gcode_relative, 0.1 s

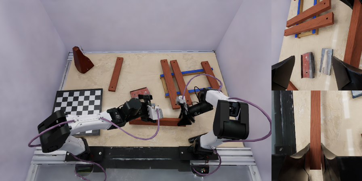R 157 -214 73, -14 81 -56, 92 -10 -38, 20. L 225 -59 164, 48 -78 -40, -77 -16 -61, 86. Camera -159 -1 963, 51 2 -86, 0 -100 -3

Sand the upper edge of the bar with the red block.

T1 G91 G1 X0.0 Y-0.6 Z-2.1 A-0.3 B-5.7 C0.2 S0.0
T2 G91 G1 X25.8 Y6.0 Z-6.4 A-2.4 B4.1 C1.1 S86.9
